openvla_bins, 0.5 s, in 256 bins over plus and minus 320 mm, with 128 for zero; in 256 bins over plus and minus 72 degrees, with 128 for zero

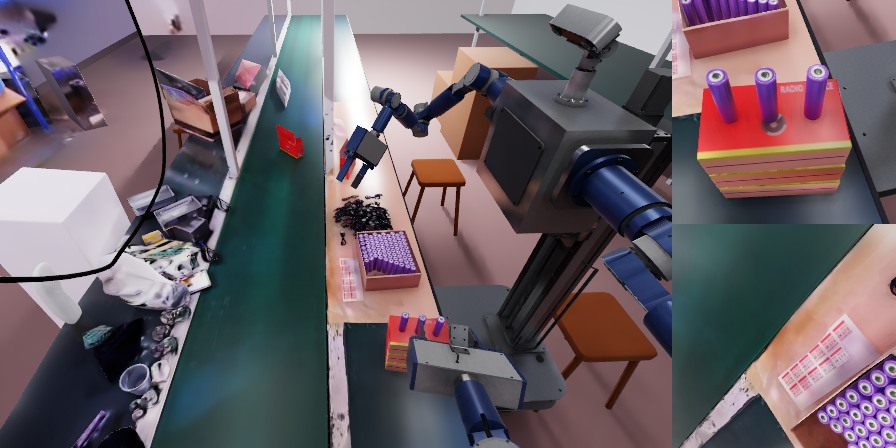R 41 -147 1145, -49 86 16, 56 17 81, 85. L 209 210 639, 14 -11 98, 98 12 -13, 85. Camera 887, 0 -75 -66

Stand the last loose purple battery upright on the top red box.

128 128 128 128 128 128 255 120 132 109 139 126 124 255
